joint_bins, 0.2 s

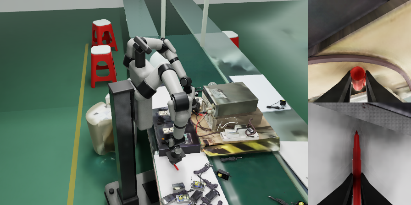R joints -44 88 -112 -110 -10 6 -8, 110 -304 14, 0 21 -98, 100 3 0, 10. L joints -76 18 -106 -92 -82 -20 -30, 430 -23 96, 37 -19 -91, 69 71 13, 19. Torso joints 705. Base. Camera -473 -1369 1277, 33 76 -56, 92 -39 0

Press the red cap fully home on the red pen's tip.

119 138 124 121 123 125 120 0 120 137 126 111 130 128 128 0 128 128 128 128
